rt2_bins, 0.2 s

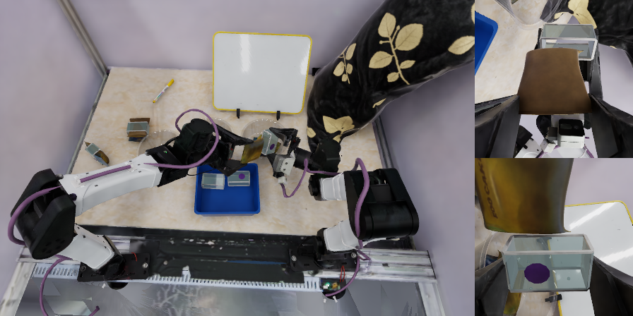R 328 -165 149, 48 87 -5, 50 -23 84, 74. L 270 -84 190, 48 -69 -54, 52 -27 81, 68. Camera -123 -47 864, 49 -2 -87, -5 -100 0

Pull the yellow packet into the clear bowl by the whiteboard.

0 129 128 128 128 128 128 156 125 131 130 129 128 128 66
